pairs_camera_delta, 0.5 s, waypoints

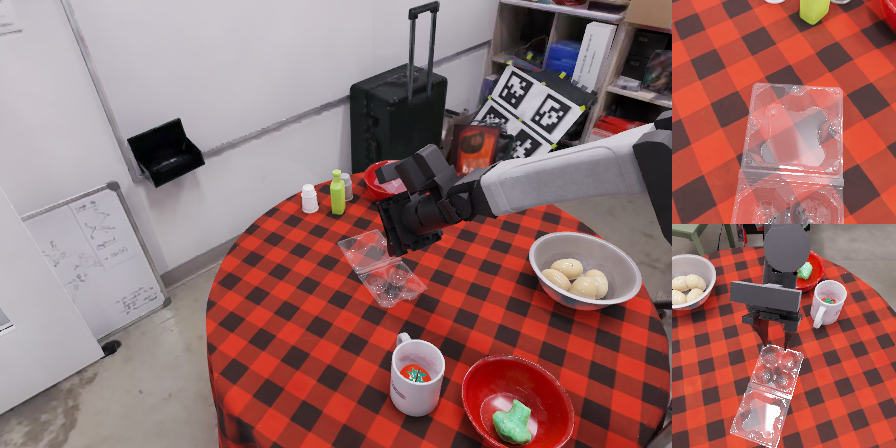R 121 47 828, -32 17 93, 88 -31 36, 39. Camera 699, -5 -78 -63

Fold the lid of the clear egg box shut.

position x=+0 y=+19 z=+16 rotation rx=+0.3 ry=+1.7 rz=-0.5 grip=+1
